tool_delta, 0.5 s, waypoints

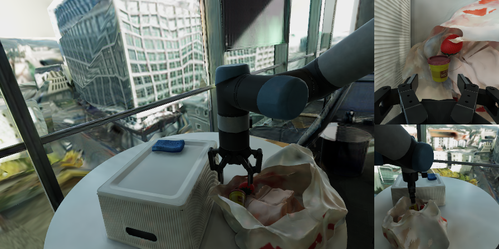R 94 342 459, 0 100 0, 96 0 -27, 63. Camera 491, -4 34 94, 99 11 0

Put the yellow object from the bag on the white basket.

R498505573500500498500
